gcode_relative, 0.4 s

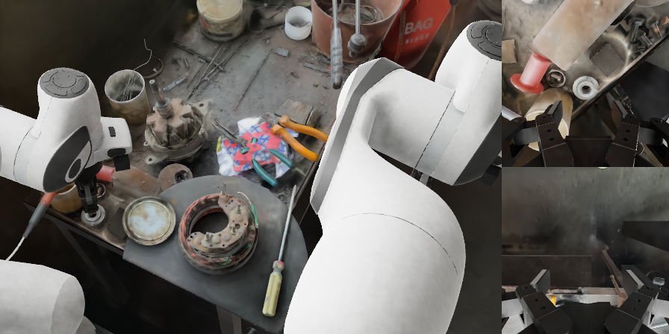R 455 -232 306, -1 0 -100, -100 0 1, 85. L 262 317 113, -11 10 -99, -72 -70 2, 59. Camera -29 -182 1102, 43 22 -88, 45 -89 0

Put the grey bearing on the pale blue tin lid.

T1 G91 G1 X0.0 Y0.0 Z0.0 A0.0 B0.0 C0.0 S85.0
T2 G91 G1 X-0.1 Y-0.9 Z-3.8 A-0.4 B0.4 C0.2 S59.0
